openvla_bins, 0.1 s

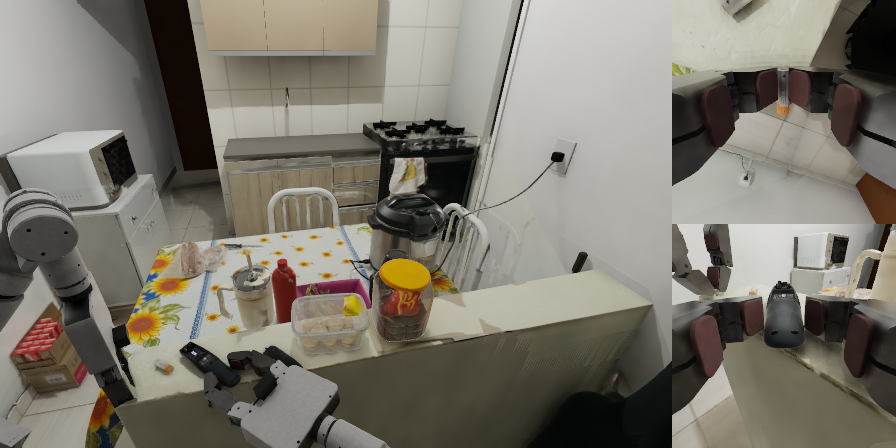R -263 334 732, -82 -11 56, 55 -37 75, 40. L -453 368 696, 0 87 49, 55 41 -73, 17. Base. Camera 666, 0 -88 -48

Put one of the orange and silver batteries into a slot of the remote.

128 128 128 128 128 128 99 128 127 128 128 128 128 41 128 128 128
